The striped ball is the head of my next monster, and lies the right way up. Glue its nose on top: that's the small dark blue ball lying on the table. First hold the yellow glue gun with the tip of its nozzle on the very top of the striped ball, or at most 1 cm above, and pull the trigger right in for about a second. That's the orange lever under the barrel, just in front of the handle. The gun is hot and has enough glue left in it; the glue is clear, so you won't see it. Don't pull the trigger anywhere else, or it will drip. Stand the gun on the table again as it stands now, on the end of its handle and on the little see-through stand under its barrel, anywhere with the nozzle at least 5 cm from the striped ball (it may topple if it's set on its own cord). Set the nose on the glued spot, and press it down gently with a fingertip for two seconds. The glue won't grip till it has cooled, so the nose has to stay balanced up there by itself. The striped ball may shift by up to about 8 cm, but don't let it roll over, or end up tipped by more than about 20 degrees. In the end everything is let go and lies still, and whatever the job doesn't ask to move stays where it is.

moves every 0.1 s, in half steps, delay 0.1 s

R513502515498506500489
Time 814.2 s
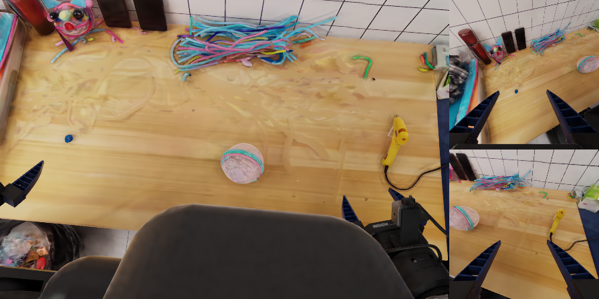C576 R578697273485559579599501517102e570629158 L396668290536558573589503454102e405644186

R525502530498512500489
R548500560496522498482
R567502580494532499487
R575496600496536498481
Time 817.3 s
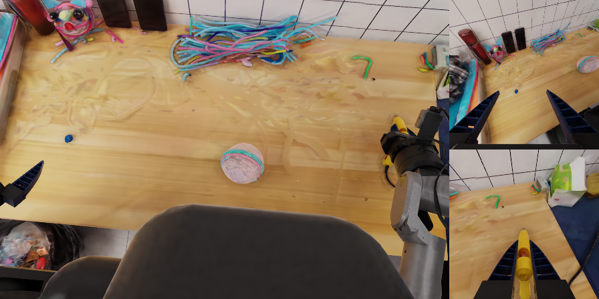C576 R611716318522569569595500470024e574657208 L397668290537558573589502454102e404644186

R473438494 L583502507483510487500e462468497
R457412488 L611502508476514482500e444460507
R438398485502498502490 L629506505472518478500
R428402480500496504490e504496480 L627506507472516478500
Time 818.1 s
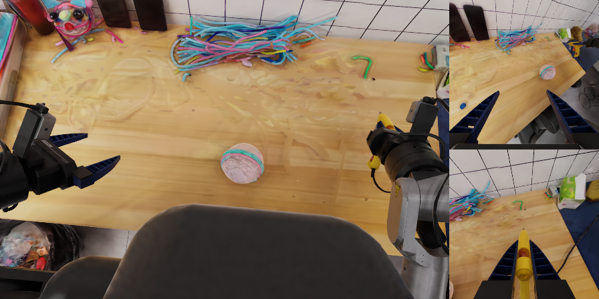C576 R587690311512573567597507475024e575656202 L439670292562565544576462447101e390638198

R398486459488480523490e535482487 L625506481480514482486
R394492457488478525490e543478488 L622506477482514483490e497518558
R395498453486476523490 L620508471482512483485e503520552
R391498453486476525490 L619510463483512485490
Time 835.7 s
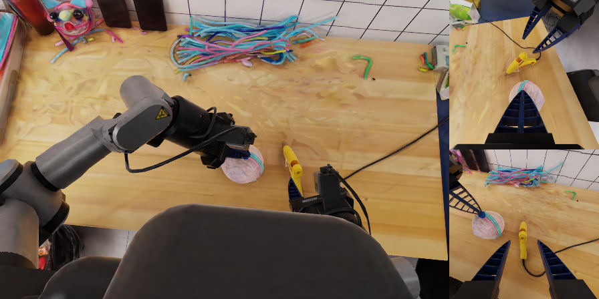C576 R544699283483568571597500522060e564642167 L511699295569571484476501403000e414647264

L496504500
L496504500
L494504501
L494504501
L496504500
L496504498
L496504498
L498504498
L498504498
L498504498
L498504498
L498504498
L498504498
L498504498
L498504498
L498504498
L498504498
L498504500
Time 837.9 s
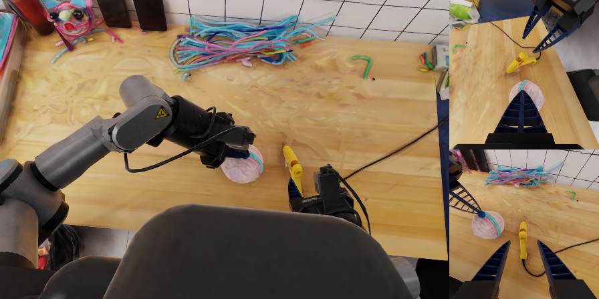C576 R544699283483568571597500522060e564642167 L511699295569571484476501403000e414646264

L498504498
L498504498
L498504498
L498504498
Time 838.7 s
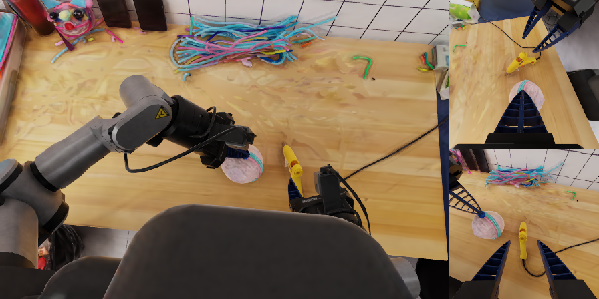C576 R544699283483568571597500522060e564642167 L511699295569571484476501403000e414646264

L498504498
L506496497498500498500
L514488495497500494500
L522466494497500488500
L530446493496500482500
L514428501499500484520
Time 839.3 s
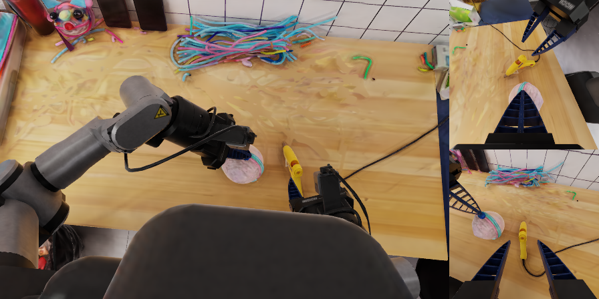C576 R544699283483568571597500522060e564642167 L513696294571568482476500403000e414646263

L494420505499500490520
L465424515499500494540
L451430518502500496527
L453448518502498498535
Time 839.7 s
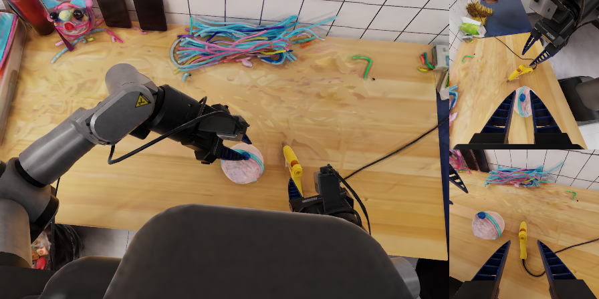C576 R544699283483568571597500522060e564642167 L508683295574564481476499403036e410643264

L465458513502500496522
L483476508502500496512
L498486504e488486505
L506490499e494490505
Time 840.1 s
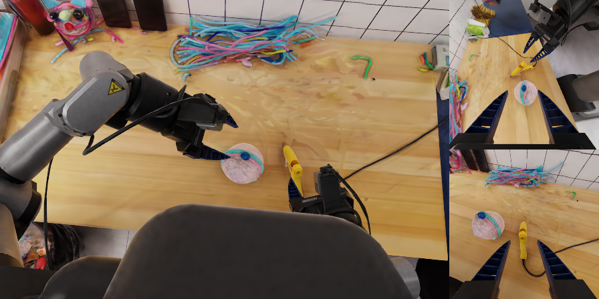C576 R544699283483568571597500522060e564642167 L502678297574564482476500403064e404640264

L506492499
L508490499
L508490501
L504492502
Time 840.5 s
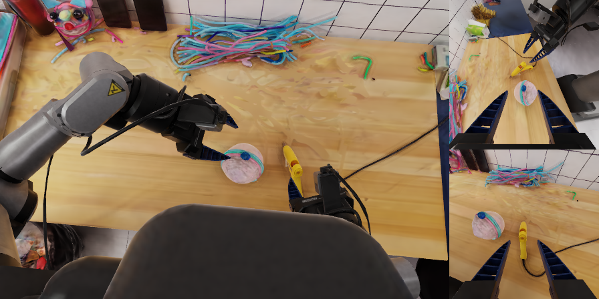C576 R544699283483568571597500522060e564642167 L502678297575564482476500403064e403639264

L504494502
hold
hold
hold
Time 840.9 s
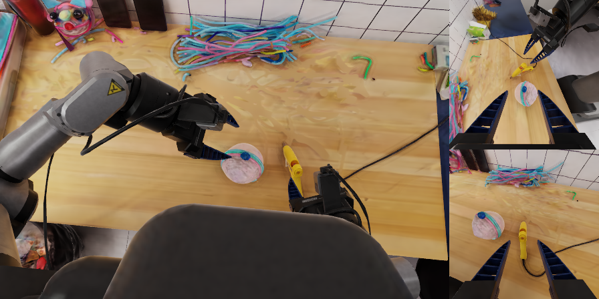C576 R544699283483568571597500522060e564642167 L502677297575564482476500403064e404639264

hold
hold
hold
hold
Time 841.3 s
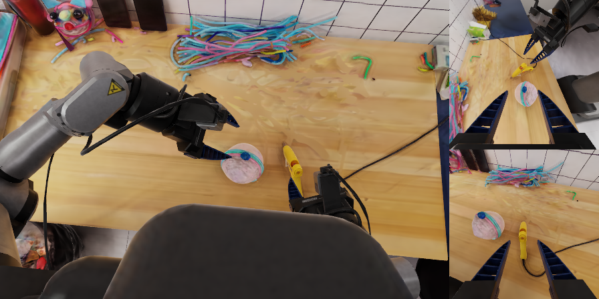C576 R544699283483568571597500522060e564642167 L502677297575563482476500403064e404639264

hold
hold
hold
hold
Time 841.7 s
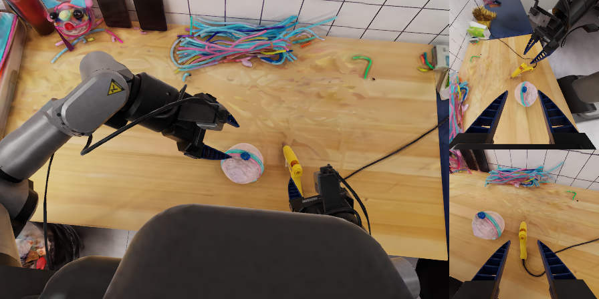C576 R544699283483568571597500522060e564642167 L502677297575563482476500403064e404639264

hold
hold
hold
hold
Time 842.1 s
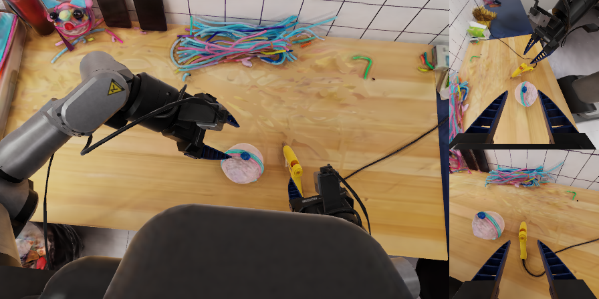C576 R544699283483568571597500522060e564642167 L502677297575563482476500403064e404639264

done
